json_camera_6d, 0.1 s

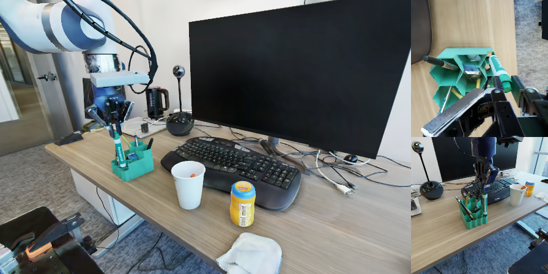R -271 -15 618, 2 93 36, -69 27 -67, 18. Camera 383, -2 -93 -37
{"arm": {"position": [-0.271, -0.015, 0.618], "rotation": [0.724, 0.234, -0.649, -0.689, 0.268, -0.673], "gripper": 0.018}}

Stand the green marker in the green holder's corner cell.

{"arm": {"position": [-0.270, -0.007, 0.624], "rotation": [0.725, 0.240, -0.645, -0.688, 0.277, -0.670], "gripper": 0.000}}
